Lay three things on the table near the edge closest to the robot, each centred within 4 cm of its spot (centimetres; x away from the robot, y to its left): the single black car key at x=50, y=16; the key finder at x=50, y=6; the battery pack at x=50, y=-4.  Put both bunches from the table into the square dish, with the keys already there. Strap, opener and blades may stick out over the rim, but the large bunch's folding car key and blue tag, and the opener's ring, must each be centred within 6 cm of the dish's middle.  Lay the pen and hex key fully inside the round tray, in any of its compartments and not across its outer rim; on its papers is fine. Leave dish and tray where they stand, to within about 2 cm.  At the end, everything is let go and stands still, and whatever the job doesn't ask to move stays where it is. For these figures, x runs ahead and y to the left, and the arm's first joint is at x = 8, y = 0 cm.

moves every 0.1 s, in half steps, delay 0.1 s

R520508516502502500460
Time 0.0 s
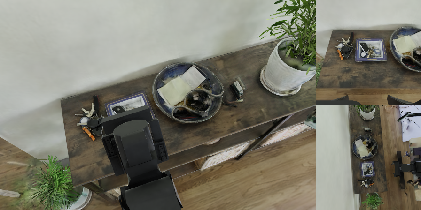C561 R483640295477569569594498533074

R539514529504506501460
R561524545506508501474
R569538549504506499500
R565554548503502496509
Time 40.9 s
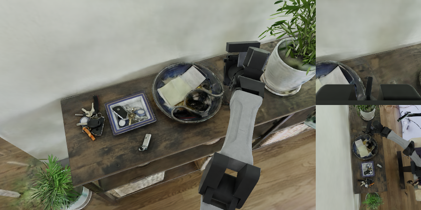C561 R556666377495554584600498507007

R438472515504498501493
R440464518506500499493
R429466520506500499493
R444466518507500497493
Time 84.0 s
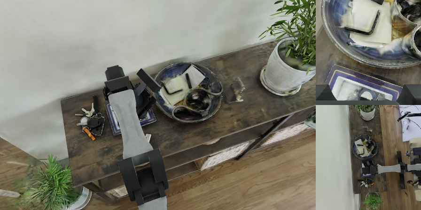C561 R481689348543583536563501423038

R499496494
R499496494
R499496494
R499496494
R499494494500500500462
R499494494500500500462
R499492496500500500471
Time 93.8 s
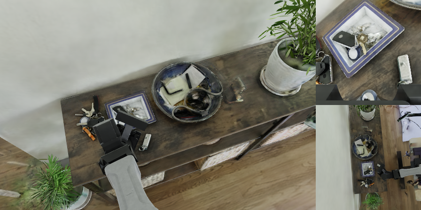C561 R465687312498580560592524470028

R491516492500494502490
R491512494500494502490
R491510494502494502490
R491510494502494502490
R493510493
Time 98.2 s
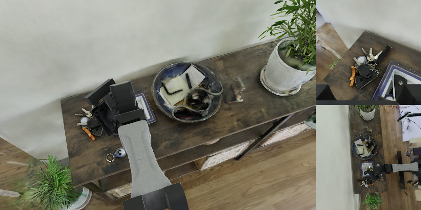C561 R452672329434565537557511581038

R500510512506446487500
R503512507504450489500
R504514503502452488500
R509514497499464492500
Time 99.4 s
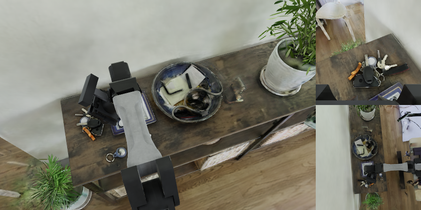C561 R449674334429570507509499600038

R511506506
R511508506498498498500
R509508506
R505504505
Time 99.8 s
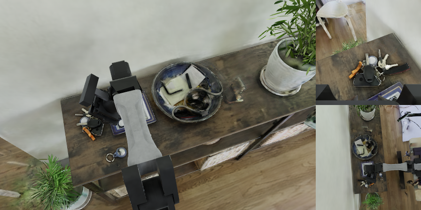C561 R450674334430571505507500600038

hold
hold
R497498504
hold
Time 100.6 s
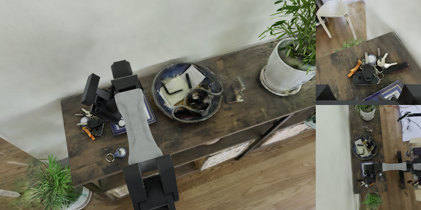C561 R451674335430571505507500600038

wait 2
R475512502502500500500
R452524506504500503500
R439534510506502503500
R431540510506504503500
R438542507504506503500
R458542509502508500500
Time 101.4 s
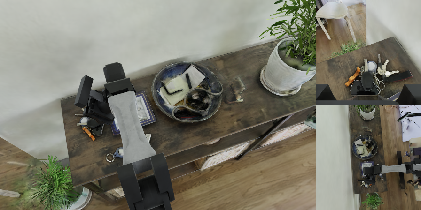C561 R443677335428570505506498600038

R476542512502508498500
R485540514503508496500
R490540510501508496500
R491540505497506495500
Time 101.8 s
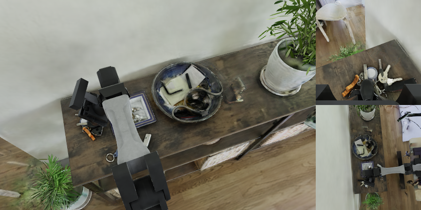C561 R439680336427569507507498600038

R492538501497506495500
R492536499497504493500
R492530501499504494500
R494526501499504496500
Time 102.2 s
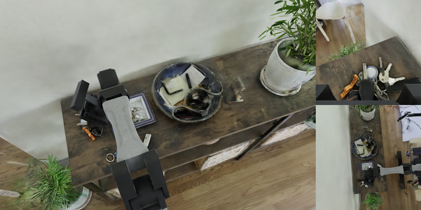C561 R439684336428569506508500600038

R494524501499504496500
R495520503
R495516503
R495512503
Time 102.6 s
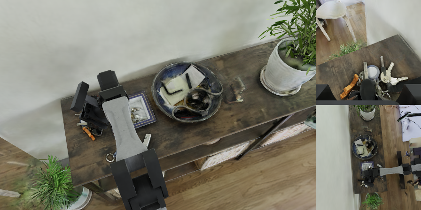C561 R438686336428570505508501600038

R495510503
R495510503
R495510503
R495510503
R498510500
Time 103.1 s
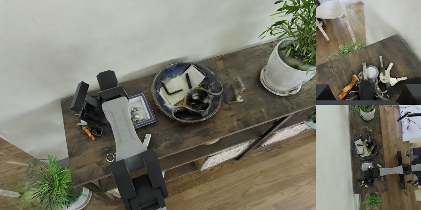C561 R438686336429570506509500600038

R500510498
R502506498
hold
hold
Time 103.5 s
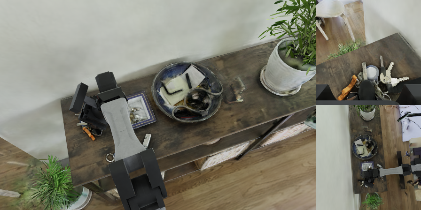C561 R438688336430571506509500600038

hold
R500498500500500500462
R500498500500500500462
R500498500500500500474
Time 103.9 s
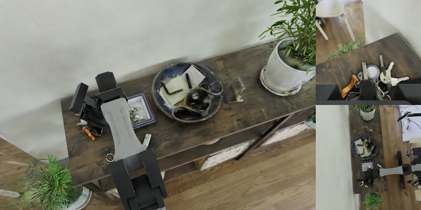C561 R438688336430571506509500600026

R500498500500500500475
R500498500500500500475
R500498500500500500475
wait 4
R500480502504500501490
R499460504508500503490
R499436506513500504490
R497412508517500507490
R497398508521500508490
R496382509523500510490
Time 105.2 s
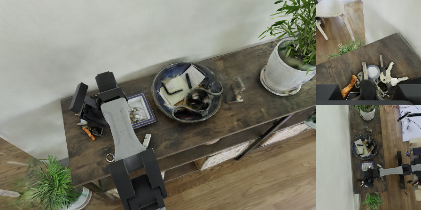C561 R438687336430571507510500600026

R497392508521500510490
R497412506517500507490
R497432504513500506490
R497444504511500506490
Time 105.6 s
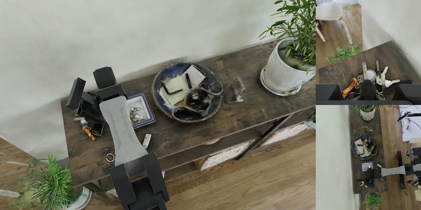C561 R438680337428569510510495599026

R497444504511500506490
R497444504511498506490
R497448504511498504490
R500458502509498504490
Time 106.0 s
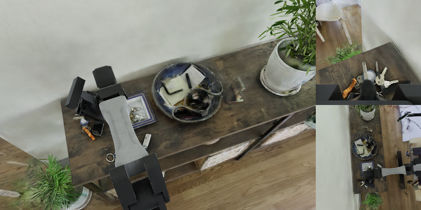C561 R437677337428568512510493599026

R500476502
R500494500
R500510500
R500512500
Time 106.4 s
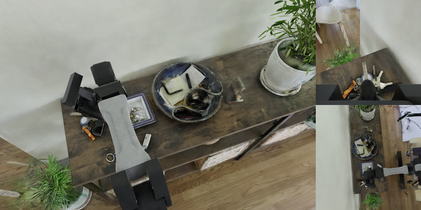C561 R437671337427567514510490599026

R500512500
R500512500
R500512500
R500512500
R500512500
R500512500
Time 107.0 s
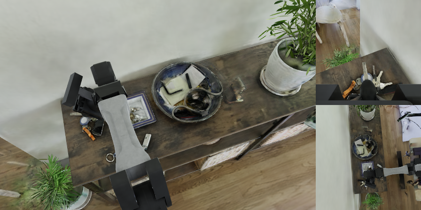C561 R437671338427567514509489599026

R500512500
R500512498
R500510498
R500510500
R500510498
R498510498
R498508498
R498506498
R500504500
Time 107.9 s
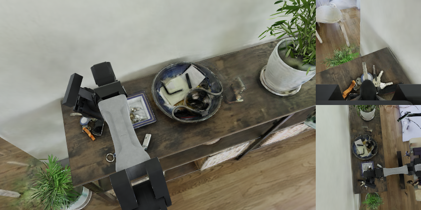C561 R437672338427567514509490599026

hold
hold
hold
hold
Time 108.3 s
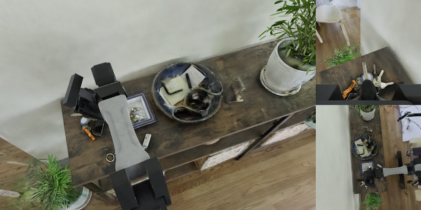C561 R437673337427567513509490599025

hold
R499472494504504503490
R500448486509508506490
R503440470511516508490
R503422460514522511490
R497406459520530514490
R492406464525534517490
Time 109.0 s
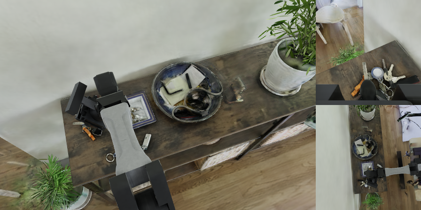C561 R439675329428568513514496599025

R493422460522542516490
R498440457518546515490
R502452454516552515490
R505456450513556517490
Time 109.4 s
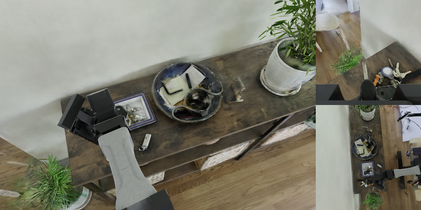C561 R439672317428564525529495596025

R502450476516546515490
R502456480516546515490
R504470478514550515490
R511480473510544512490
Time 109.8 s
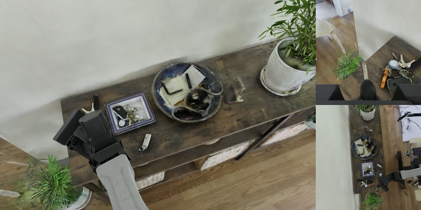C561 R439673307431562538545496589025

R509498473503540507490
R508506487503538505490
R512508490504536503490
R512514490500528500490
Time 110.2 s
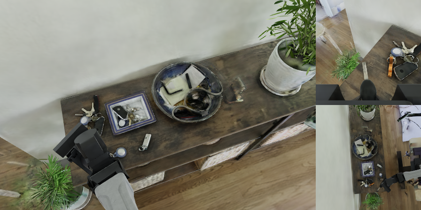C561 R440679300438565544557500582025

R511508496502520498490
R508504503502516498490
R508504503502512498490
R508512499501510496490
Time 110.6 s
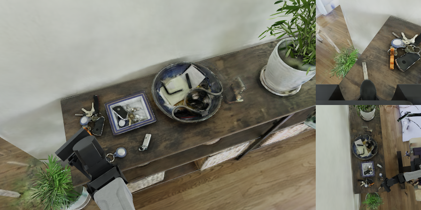C561 R441682298442567546562501578025

R508520499499510496490
R508524499499510496490
R508522499499508496490
R508518499501508496490
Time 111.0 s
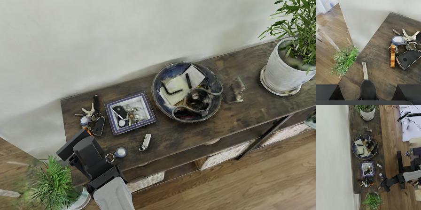C561 R441685298443569545563501578025

R508518501501508496490
R506516501501508496490
R506516501501508496490
R506512501501508496490
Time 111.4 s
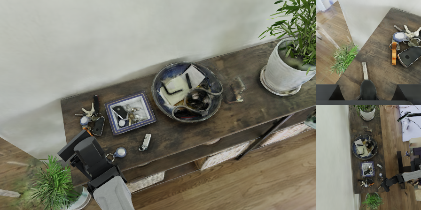C561 R441687298444570544563502578025

R506506501503508496490
R506502503502508498490
R506500503504508499490
R506500503504508499490
R506500503504508499490
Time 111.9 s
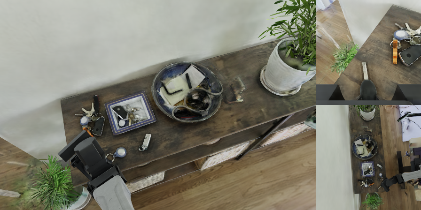C561 R441688297444571543563502577025

R506500503502506498490
R504498503
R502496502
R500496502
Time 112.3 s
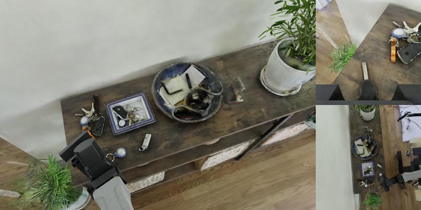C561 R442689298446571545565501576025

R500496500
R498496500
R498496500
R498496500
R500496500
R500496500
R500496500
R500496500
R498496500
R500496500
R500496500
hold
R500496500
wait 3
R500496500502500500516
R500496500502500500516
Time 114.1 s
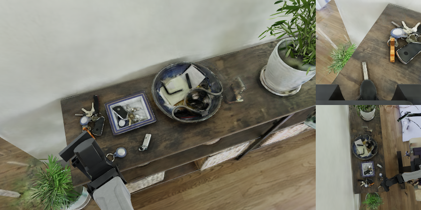C561 R442689298447571546566501575025

R500496500502500500516
hold
hold
R500504498
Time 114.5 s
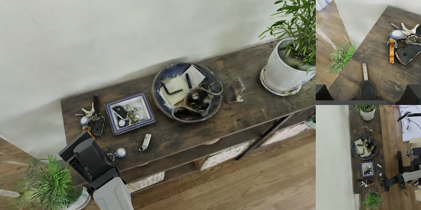C561 R442688298446571546566500575042

R498476502505500505500
R495448507513500508500
R499430528514504511500
R503426549512508510500
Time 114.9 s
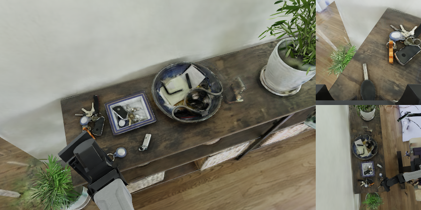C561 R442685298445568548566500575042

R510454557505510505479
R514474559500512502479
R518494550494512497492
R518516534489508494508
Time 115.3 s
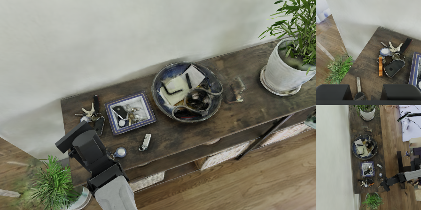C561 R442675305443561555568498573018

R516530523485506491500
R519536520483506491500
R519534522485506493500
R517528521487506494500
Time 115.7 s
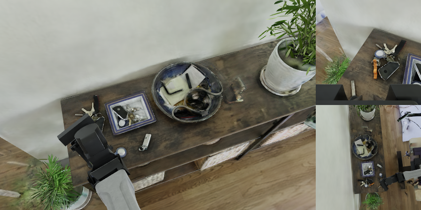C561 R443675308445562556570498571020

R513526521487506494500
R511524518487506494500
R509524516489504494500
R512528512489504494500
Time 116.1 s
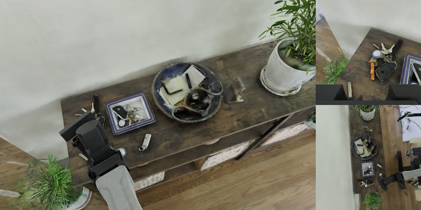C561 R444674311446563556571498570020

R512528510489504494500
R511528508489504496500
R511528508489504496500
R511528508489504496500
R509524506491502496500
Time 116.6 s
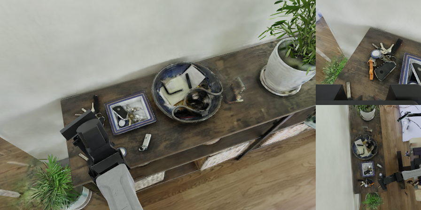C561 R444676311447564556572498570020

R504514501492502497500
hold
R496496499
R496496501
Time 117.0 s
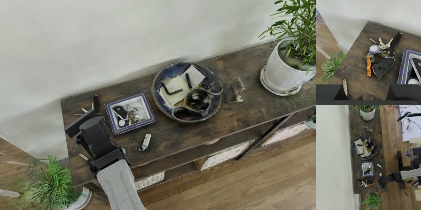C561 R446678312449567554573500569020

hold
hold
R486508512502498502500
R475516526
R460524540506496503500
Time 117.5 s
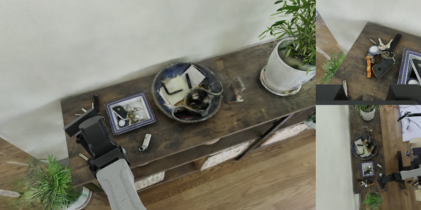C561 R445679313449568554573500569020

R453522546507494505500
R460510540511496506500
R461502538513496508500
R461498534515494509500
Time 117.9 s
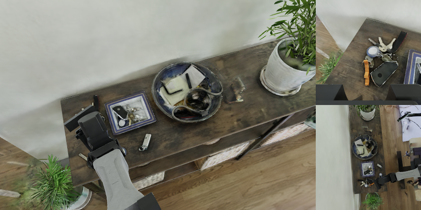C561 R442685318450569552573501569020

R464496532515494509500
R467502525511494506500
R471504517507494505500
R473500514507494505500
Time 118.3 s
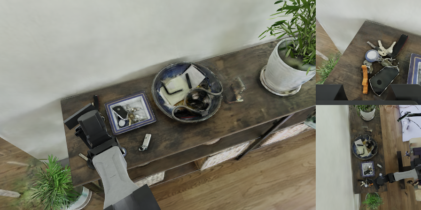C561 R440688321450568553573500569020

R474500510507494505500
R476502508506494503500
R478502508506494503500
R479502506506494503500
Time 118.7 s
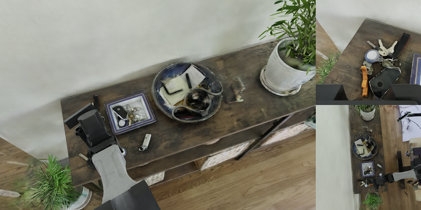C561 R439689322450569553573501569020

R481504503506496503500
R482506501504496503500
R482508501504496503500
R482508501504496503500
R484508499504496503500
R484508499504496503500
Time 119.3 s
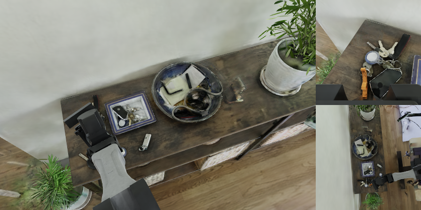C561 R439690323449568553573501569020

R484508499
R484508499
R486506498
R492504497
